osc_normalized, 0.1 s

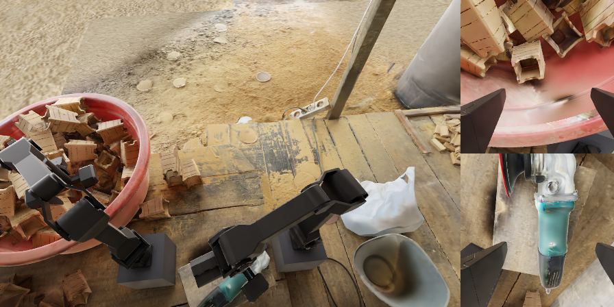R -76 -39 262, 0 -1 -100, -85 -53 1, 86. L 176 446 315, 2 3 -100, 38 -93 -2, 86. Camera -192 -24 1009, 56 -4 -83, -10 -99 -2

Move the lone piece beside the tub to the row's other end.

[0.000, 0.000, 0.000, 0.000, 0.000, 0.000, -1.00, 0.023, -0.136, 0.043, 0.008, -0.010, -0.184, -1.00]
